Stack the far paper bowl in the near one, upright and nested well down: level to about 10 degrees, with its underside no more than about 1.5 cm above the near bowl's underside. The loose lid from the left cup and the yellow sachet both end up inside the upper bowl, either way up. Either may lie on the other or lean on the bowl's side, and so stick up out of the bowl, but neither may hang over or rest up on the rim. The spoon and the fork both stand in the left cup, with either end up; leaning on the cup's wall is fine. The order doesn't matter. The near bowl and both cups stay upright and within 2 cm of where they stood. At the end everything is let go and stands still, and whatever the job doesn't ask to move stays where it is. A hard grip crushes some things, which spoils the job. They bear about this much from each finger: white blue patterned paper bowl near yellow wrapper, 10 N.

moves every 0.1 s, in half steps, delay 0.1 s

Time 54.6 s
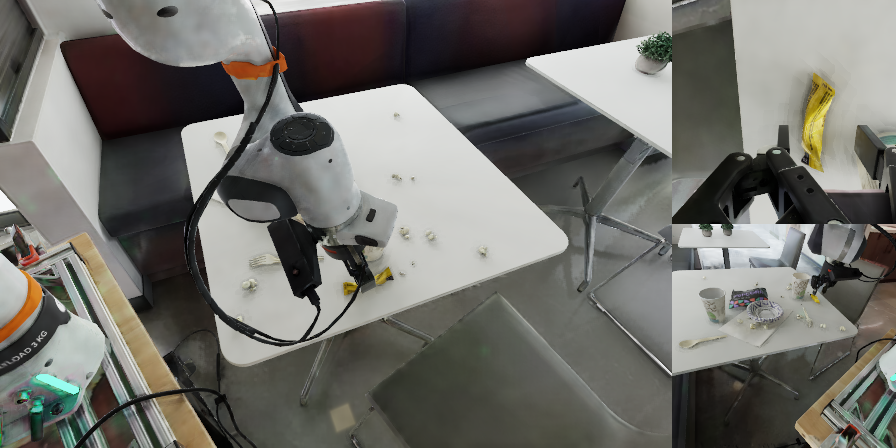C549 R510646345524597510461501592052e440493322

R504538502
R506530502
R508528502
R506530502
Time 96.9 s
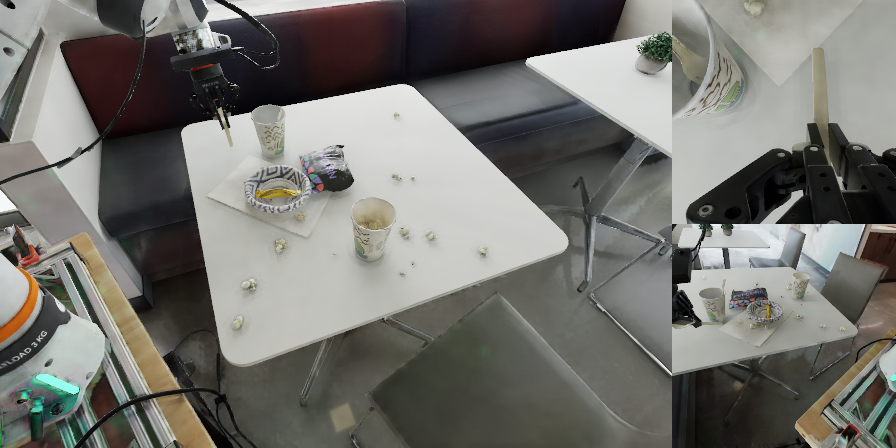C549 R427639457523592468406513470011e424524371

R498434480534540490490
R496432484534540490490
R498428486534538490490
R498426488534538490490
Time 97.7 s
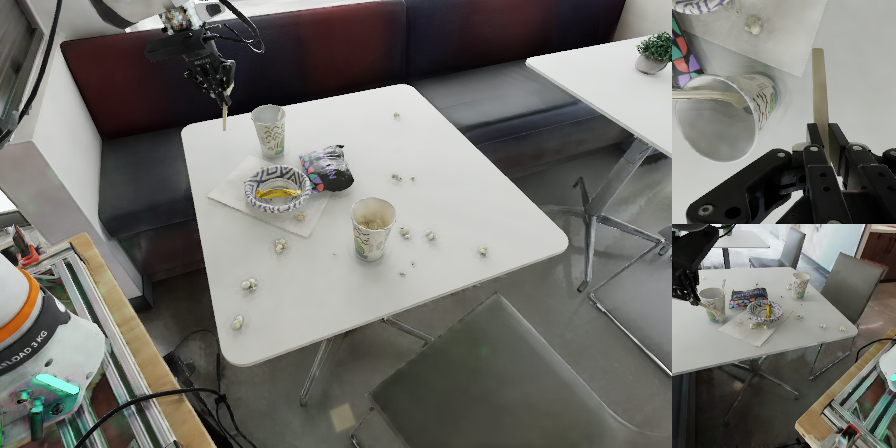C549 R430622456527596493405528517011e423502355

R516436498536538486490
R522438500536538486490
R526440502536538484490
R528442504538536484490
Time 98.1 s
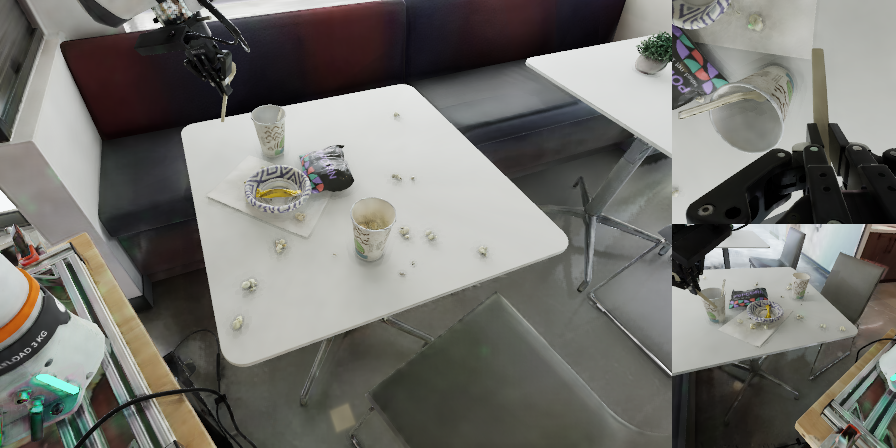C549 R433614455532595504413528541011e419494348

R532446506538536484490
R532450508538536484490
R536454510536536484490
R538458512536536484490
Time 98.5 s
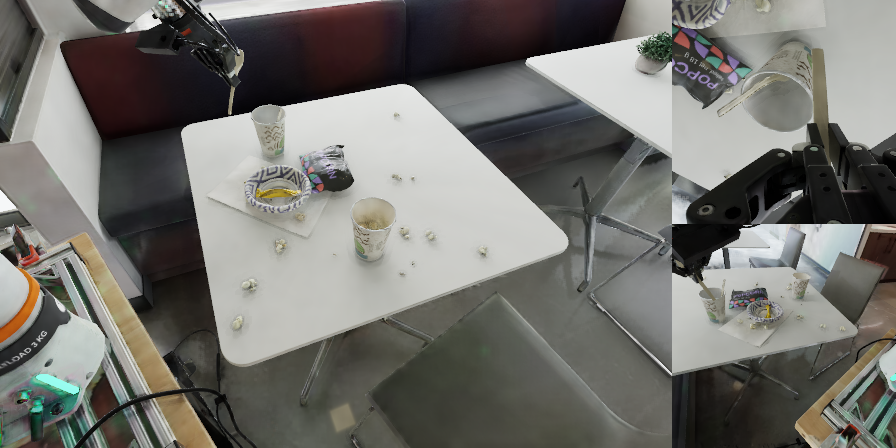C549 R440608454541590513426524563011e415489343

R542462516538536484490
R546466518538536486490
R544472518536534486490
R538474518530528488490
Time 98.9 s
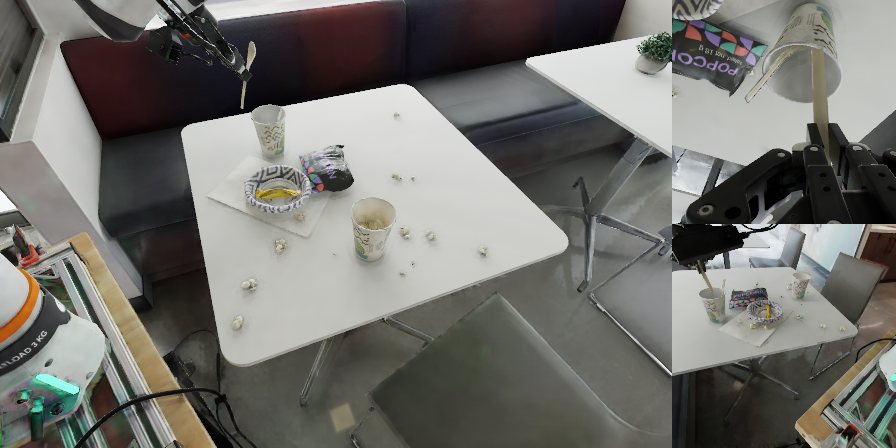C549 R448604454551584520442516580011e413487341

R530476520526524488490
R516480522518514492490
R512480522516512492490
R510482520514510492490
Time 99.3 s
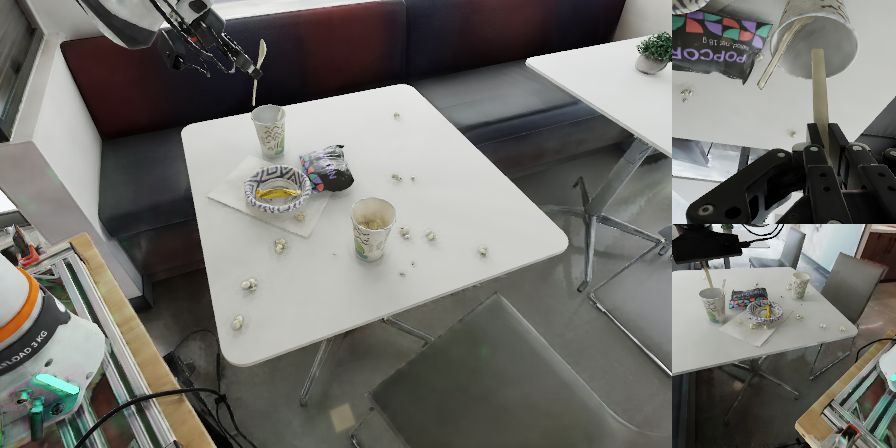C549 R454603454557579522454508588011e412487341

R512480520514510492490
R512482520512510492490
R512480520512510492490
R512480520512510490490
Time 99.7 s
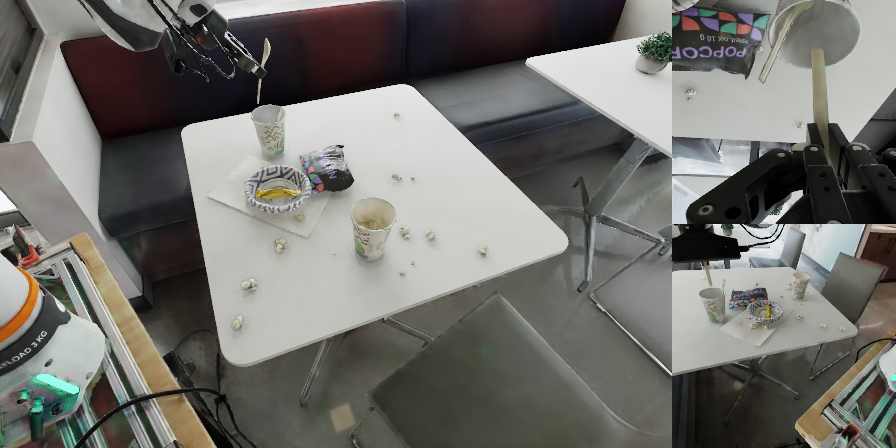C549 R456602454559577524460503592011e412487341

R508482520508506492490
R504484520504502492490
R500484520502500494490
R498484520502500494490
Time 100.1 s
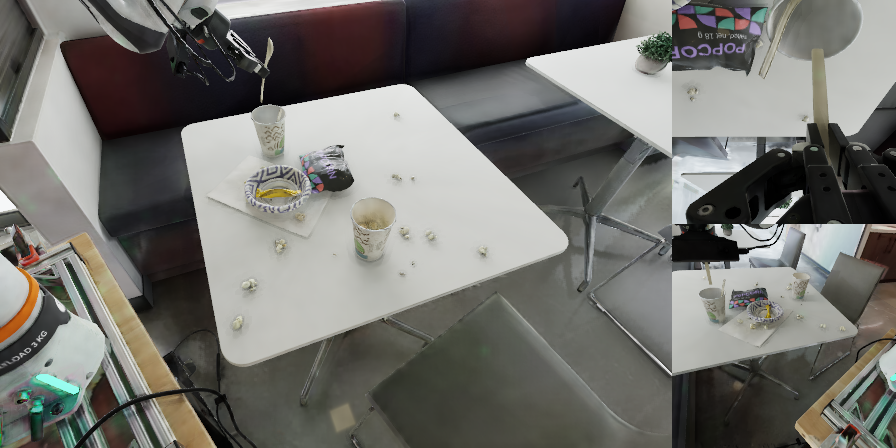C549 R458601454561575524463499593011e412487341

R496484520502500494490
R496484520500498494490
R498486518500498494490
R502488516
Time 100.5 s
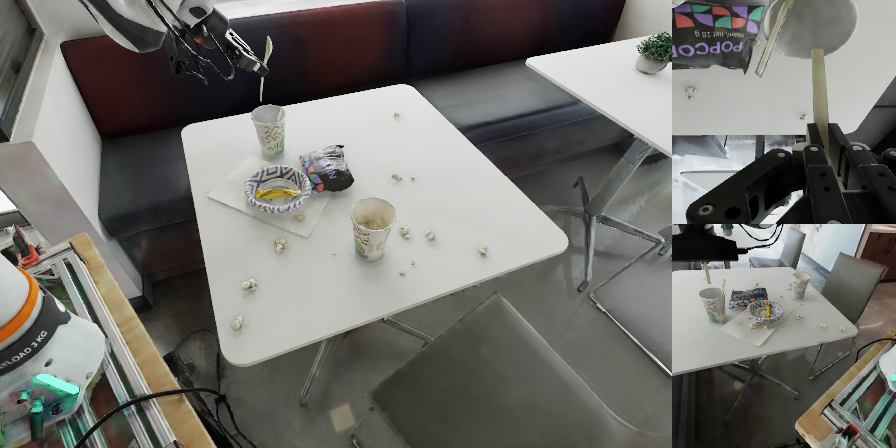C549 R457601455561575525463499593011e412487341

R504494512
R504500506
R504504504
R502508502
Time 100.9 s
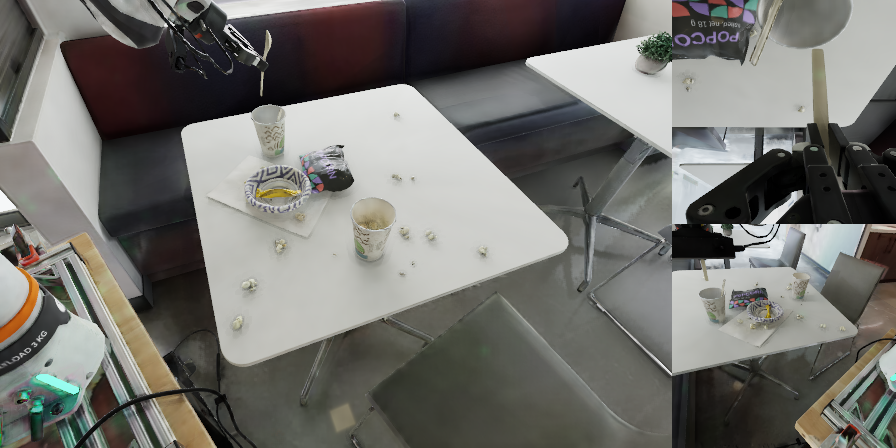C549 R458599456563573526463500593011e412487341

R500508502
R500508502
R500508502
R500506504
R500504504
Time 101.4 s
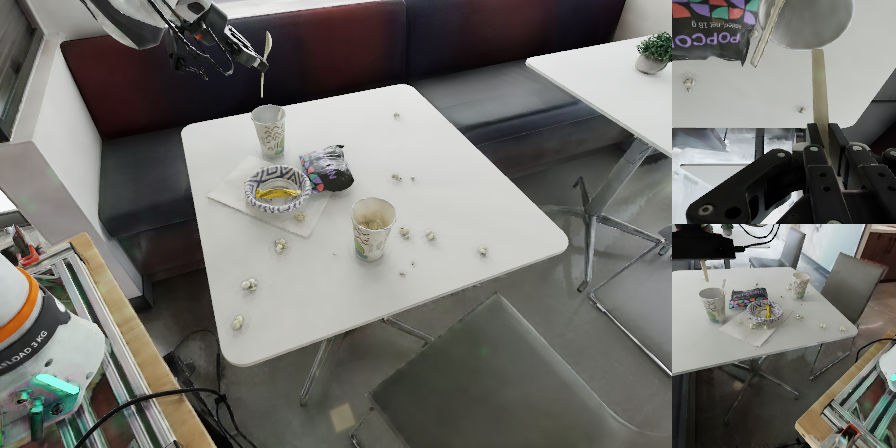C549 R458599456563573525463500593011e412487341

hold
hold
hold
hold
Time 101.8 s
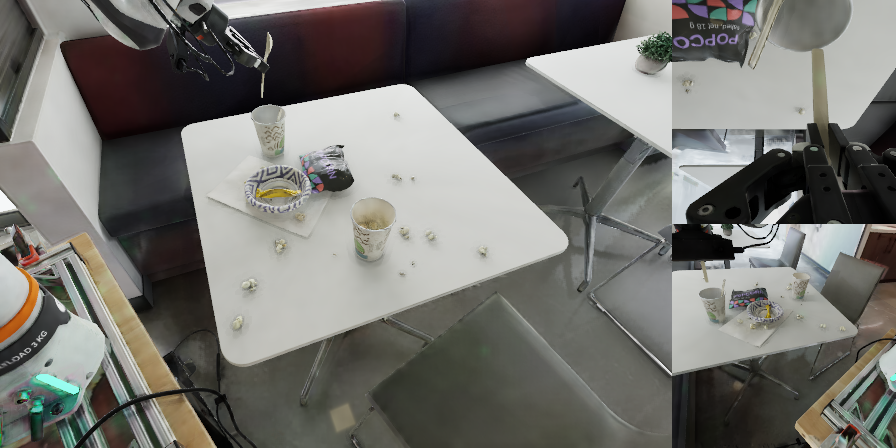C549 R458600456563574525463500593011e412488342

hold
R500524498
R500550498
R500576498
R498592498
R498594500
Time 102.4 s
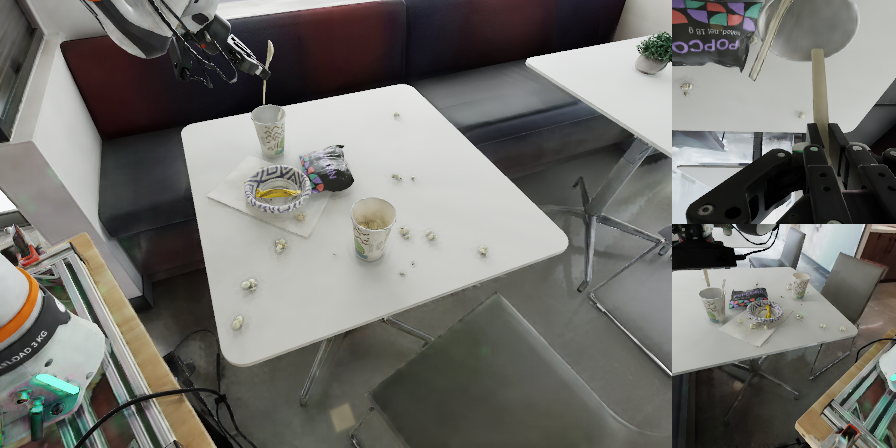C549 R458606456563573525462501592011e414490344

R496588506
R498576508
R498566508
R498546508
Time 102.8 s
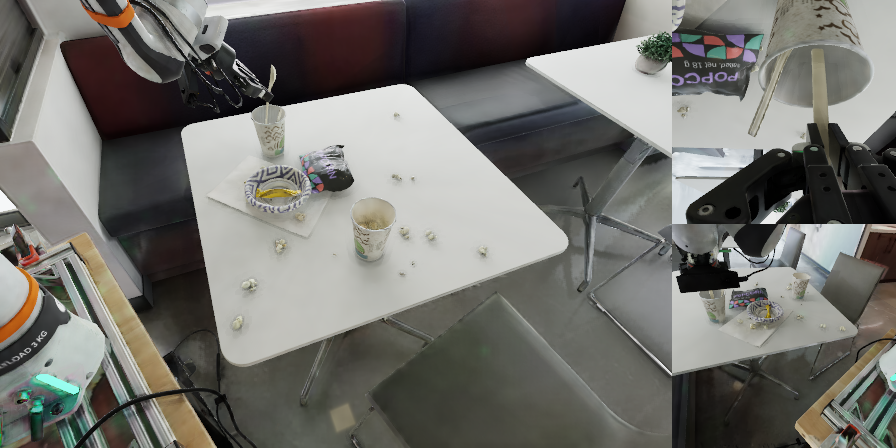C549 R458618455563574525462502592011e417495350

R498538508
R496530506
R496528504
R496520502
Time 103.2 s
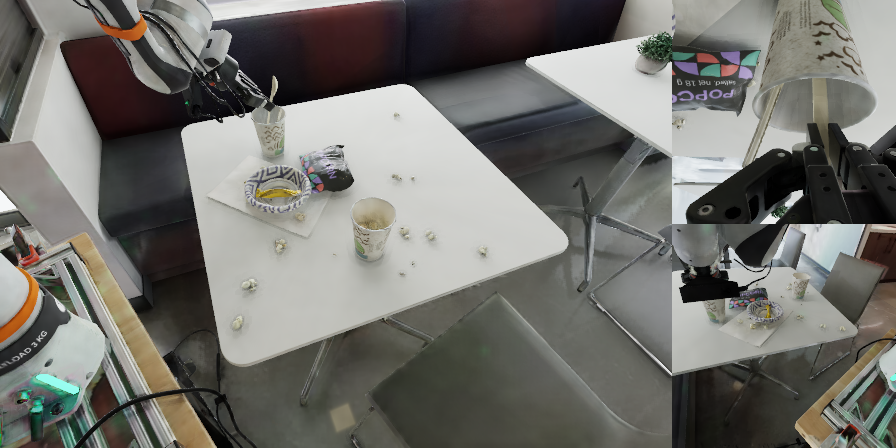C549 R458624456563574525462501592011e419498353

R498518502
R498518502
R498520502
R498518502
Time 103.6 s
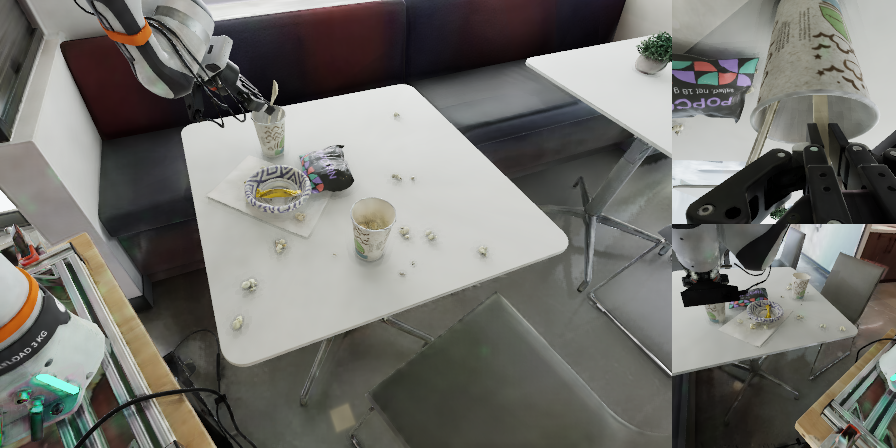C549 R458627456563574525462501592011e420499355

R498518502
R498516502
R498512502
R496508500
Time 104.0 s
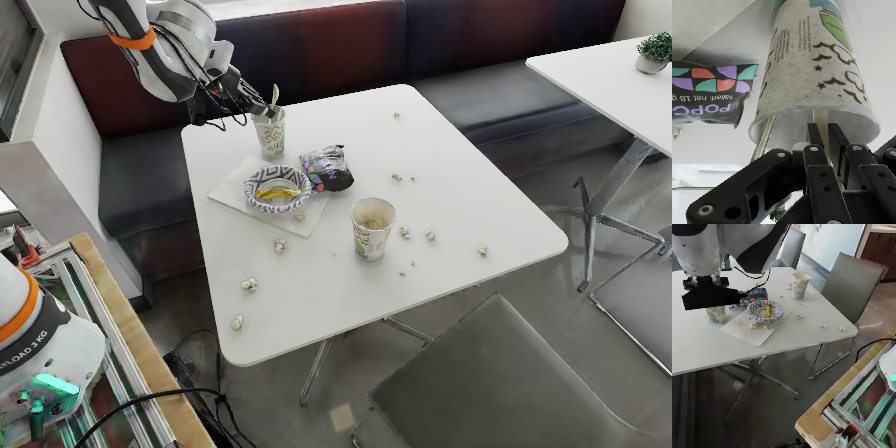C549 R458629456563574525462501592011e420501356

R496504500502504500514
R496502500502504500510
R498502500502504500510
hold
